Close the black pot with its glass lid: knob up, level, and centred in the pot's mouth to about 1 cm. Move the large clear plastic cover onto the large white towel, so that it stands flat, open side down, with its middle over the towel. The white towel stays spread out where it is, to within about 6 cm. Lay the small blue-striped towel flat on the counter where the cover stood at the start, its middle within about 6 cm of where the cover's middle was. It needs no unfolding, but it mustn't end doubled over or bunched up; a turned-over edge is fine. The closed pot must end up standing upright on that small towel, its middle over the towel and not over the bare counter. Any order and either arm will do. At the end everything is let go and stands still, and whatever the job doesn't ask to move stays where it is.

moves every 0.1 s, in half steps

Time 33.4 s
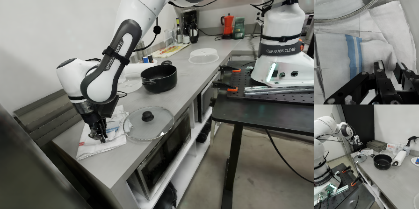C533 R420617365500600500499500400017e523495387

R508514503500500500478
R509516512501502498487
R508514514501502498490
R508514514501502498490
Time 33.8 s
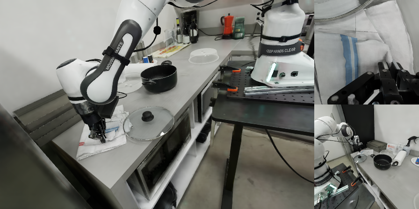C533 R420617364499600499499499400009e523496387

R508514514501502498490
R508512514
R508512514
R508512514
R508512514
R508512514
R508512514
R508512514
R508512514
R508512514
R508512514
R508512514
R508512514
R508512514
R508512514
R508512514
R508512514
R508512514
R507498522
R508482531
R510462548
R513442564
R524412592
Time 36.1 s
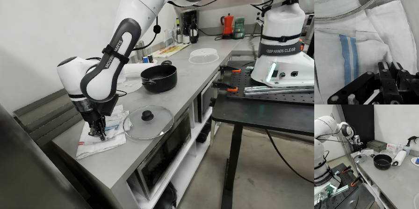C533 R419615368499600499498499400009e523493389

R533384612
R545360632
R558346643
R570342647
